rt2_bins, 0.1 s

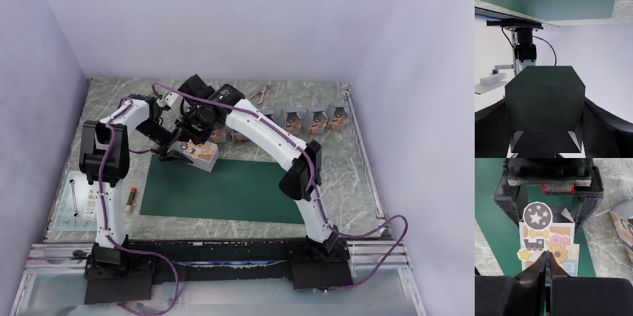R 316 72 208, 20 47 -86, 90 -44 -3, 0. L 317 82 129, -36 -74 -57, 90 -44 0, 63. Camera -160 24 952, 48 -9 -87, -8 -100 6

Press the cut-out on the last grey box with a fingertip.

0 128 128 126 128 128 128 255 128 128 128 128 128 128 104
